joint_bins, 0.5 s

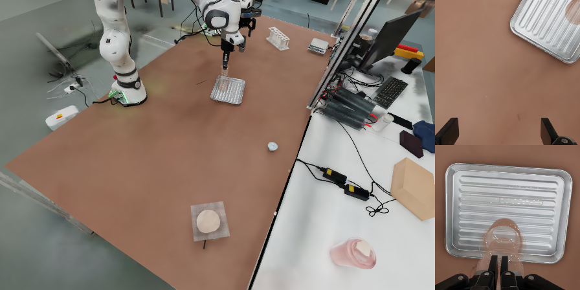R joints 34 10 6 -123 0 132 20, 421 -160 168, -1 0 -100, 36 -93 0, 9. L joints -72 5 25 -123 -2 133 -1, 403 113 233, 7 -7 -99, -69 -73 0, 87. Camera 854 -1157 853, -23 55 -81, 88 47 7

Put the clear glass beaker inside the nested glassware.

129 128 128 128 127 129 129 64 128 128 128 128 128 128 128 255
